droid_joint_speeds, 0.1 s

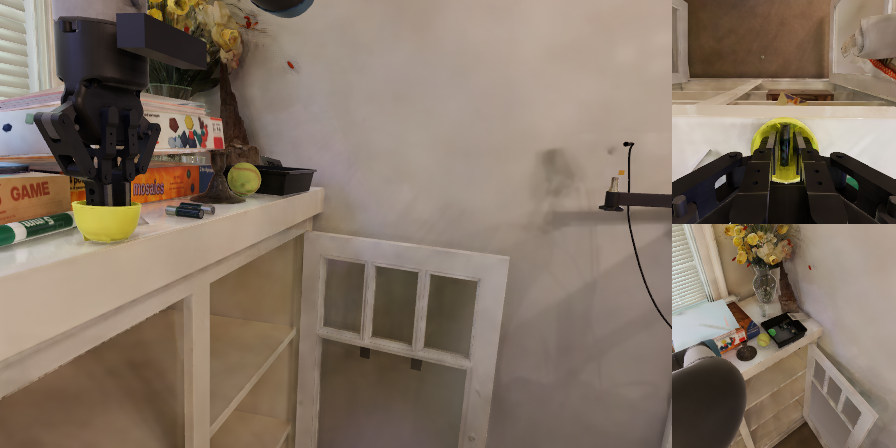R joints -199 -54 91 -126 -90 176, 668 -87 38, -1 0 -100, 25 97 0, 15. Camera 458 325 103, -2 -98 -18, -100 1 6

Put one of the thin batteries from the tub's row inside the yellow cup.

[0.00, -0.02, -0.01, 0.03, 0.00, 0.00, 0.82]
